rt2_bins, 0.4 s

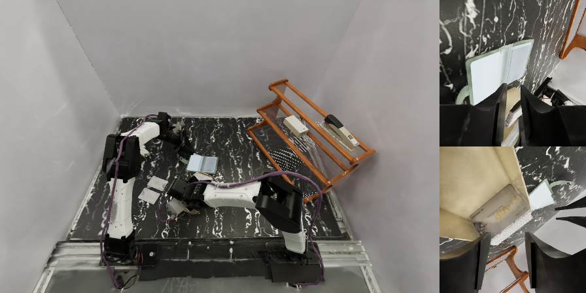R 254 65 77, 55 22 -81, 56 62 55, 46. L 449 105 65, 10 -76 -64, 8 -63 77, 16. Camera -110 -20 812, 62 -2 -79, -1 -100 1

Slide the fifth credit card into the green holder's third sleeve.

0 129 128 126 128 129 125 128 127 128 128 127 127 128 210
